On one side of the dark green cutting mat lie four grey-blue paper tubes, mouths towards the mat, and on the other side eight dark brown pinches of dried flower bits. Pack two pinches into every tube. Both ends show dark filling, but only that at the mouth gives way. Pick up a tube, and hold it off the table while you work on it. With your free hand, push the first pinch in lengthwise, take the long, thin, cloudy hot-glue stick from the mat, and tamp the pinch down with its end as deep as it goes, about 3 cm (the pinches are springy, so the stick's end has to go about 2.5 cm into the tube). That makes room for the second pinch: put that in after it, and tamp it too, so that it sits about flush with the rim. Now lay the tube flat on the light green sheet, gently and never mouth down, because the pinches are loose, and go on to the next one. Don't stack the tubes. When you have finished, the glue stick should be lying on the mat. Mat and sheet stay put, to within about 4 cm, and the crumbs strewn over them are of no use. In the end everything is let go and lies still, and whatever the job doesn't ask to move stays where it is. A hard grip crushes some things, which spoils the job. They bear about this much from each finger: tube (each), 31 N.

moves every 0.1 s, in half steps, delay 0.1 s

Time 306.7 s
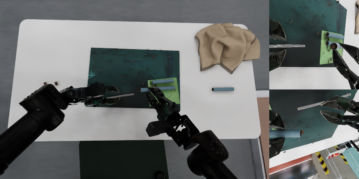C580 R525694284456552573523428565018e593617172 L494710279570571511514500401021e418610212

L506518497
L504508497
L503502495
L501502496
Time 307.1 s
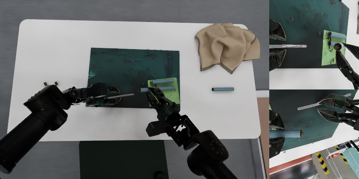C580 R525694284456552573523428565018e593617172 L495712279570571510515500401021e421611212

L500504498
L500504498
L504500497
L504500497
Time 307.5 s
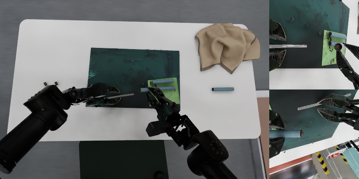C580 R525694284456552573523428565018e593617172 L495712279570571511515500401021e421611212

hold
hold
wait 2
L500500500500500500478
L500500500500500500478
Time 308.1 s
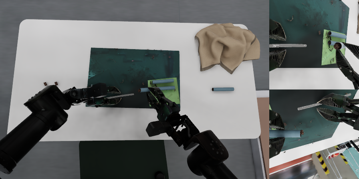C580 R525694284456552573523428565018e593617172 L495712279570571510514500401014e421611212

L500500500500500500486
L500500500500500502494
L500500500500500502494
L498500498500500500494
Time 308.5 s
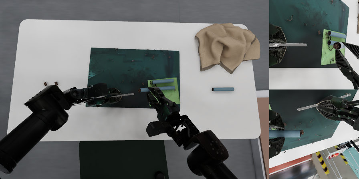C580 R525694284456552573523428565018e593617172 L496712279570571510514500401006e421611212

L494494501
L496490501
L498468502500500502494
L501450504
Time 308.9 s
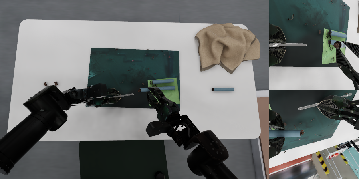C580 R525694284456552573523428565018e593617172 L494711278569572510514500401006e419610212

L503426504500500512494
L502414502497500523494
L515394504499504531494
L515394504496504539494
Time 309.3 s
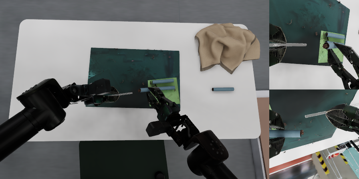C580 R525694284456552573523428565018e593617172 L492696278555583508516499401006e410601216

L525402504497504535494
L531414505501504530494
L522452501499504518494
L521476503501504506494
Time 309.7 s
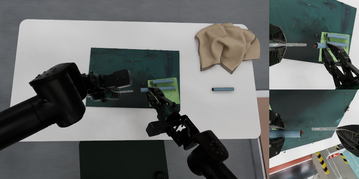C580 R525694284456552573523428565018e593617172 L495682279537593505515500401006e414594225

L502496500e508504501
L504498499
L506498497
L504496497
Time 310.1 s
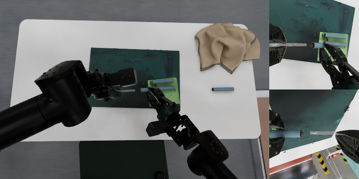C580 R525694284456552573523428565018e593617172 L496680279535594505514500401006e416593226

L504496499
L504496499
hold
hold
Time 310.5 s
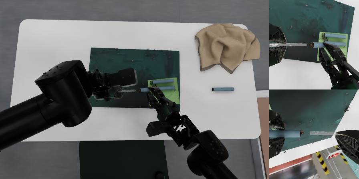C580 R525694284456552573523428565018e593617172 L497680279535594505514500401006e417593226

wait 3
L508504501
L514508500
L522512499
L524514500
L529516502
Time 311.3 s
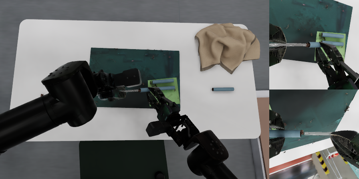C580 R525694284456552573523428565018e593617172 L500681279535593506514501401006e419594227

L529518504
L527516502
L524514500
L518512501
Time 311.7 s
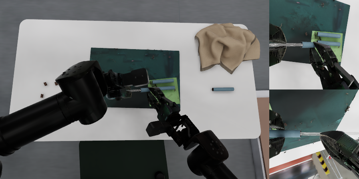C580 R526694284456552573523428565018e593617172 L506684280535593506514500401006e425595228

L514510500
L506506499
R496498501 L502504498
R496496499 L502504498
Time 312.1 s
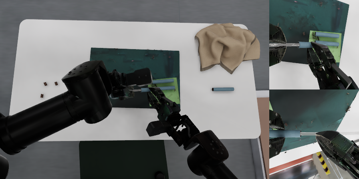C580 R526694284457553573523428565018e593617172 L508685280535594505515500401006e427596228

R496498499 L502504498
R496498501 L502502498
R496498501
R496498501
R496498501
R496498501 L489496496
R496498501 L477490493
L467488493
R508504501 L463486494
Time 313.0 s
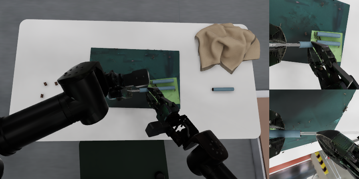C580 R524693284455552573523428565018e593618172 L505684279535593506514501401006e425595228

R510506500 L463484496
R508504501 L467484495
R506504499 L475496498499500496494
R506502499 L480506499499500494494
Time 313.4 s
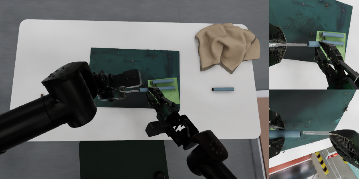C580 R525693284456552573523428565018e593618172 L499681279536593506514501401006e418594226

R504502499 L481542497501498480494
L483572497503498465494
L469604493502496461494
L472610492504498459494
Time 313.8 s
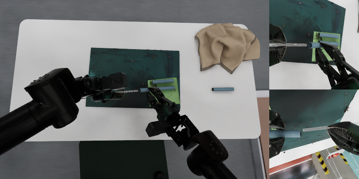C580 R525694284456552573523428565018e593617171 L498691280557582509513502401006e412601218

L472600490500496472494
L476586491497496482494
L497554496500500488494
L491548497
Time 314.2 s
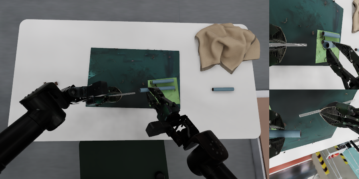C580 R525694284456552573523428565018e593617171 L496706279570571510513501401006e415609212

L496530499
L498520498
L496512499
L498506498
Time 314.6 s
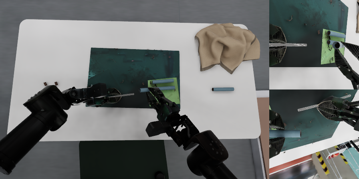C580 R525694284456552573523428565018e593617171 L495711279570571510514500401006e421611212

hold
hold
L500500498500500500516
L500500498500500500516
L498500500500500502513
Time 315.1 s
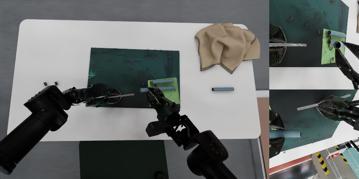C580 R525694284456552573523428565018e593617171 L495712278570571510514500401012e421611212

L496500501500498502506
L498492500
L498486500
L488474502500492500500
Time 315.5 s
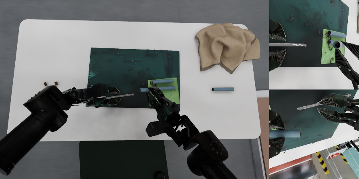C580 R525694284456552573523428565018e593617171 L495711278570571510514500401021e418611211

L477462506502482498500
L444466507504460497500
L420476506505440495500
L403484499505430495500
